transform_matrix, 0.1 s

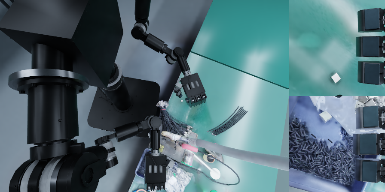R 364 -447 48, -3 13 -99, 47 87 10, 27, tips -111 -69 128, -99 -99 124, -75 -117 125, -52 -136 119. L 458 0 71, 0 12 -99, 92 -38 -5, 29, tips -112 68 129, -100 102 127, -77 121 127, -53 138 119. Base. Camera 251 -313 920, -6 31 -95, 98 19 0
right matrix: -0.880 0.475 -0.026 0.364 0.468 0.875 0.126 -0.447 0.083 0.099 -0.992 0.048; gripper: 0.027; thumb: -0.111 -0.069 0.128; index: -0.099 -0.099 0.124; middle: -0.075 -0.117 0.125; ring: -0.052 -0.136 0.119
left matrix: 0.384 0.924 -0.002 0.458 0.917 -0.381 0.118 0.000 0.108 -0.048 -0.993 0.071; gripper: 0.029; thumb: -0.112 0.068 0.129; index: -0.100 0.102 0.127; middle: -0.077 0.121 0.127; ring: -0.053 0.138 0.119
base: 0.000 0.000 0.000

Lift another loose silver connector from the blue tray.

right matrix: -0.863 0.496 -0.092 0.353 0.497 0.868 0.019 -0.448 0.089 -0.030 -0.996 0.045; gripper: 0.026; thumb: -0.111 -0.070 0.127; ring: -0.053 -0.136 0.119
left matrix: 0.384 0.923 -0.002 0.458 0.917 -0.381 0.118 0.000 0.108 -0.047 -0.993 0.071; gripper: 0.028; thumb: -0.113 0.068 0.129
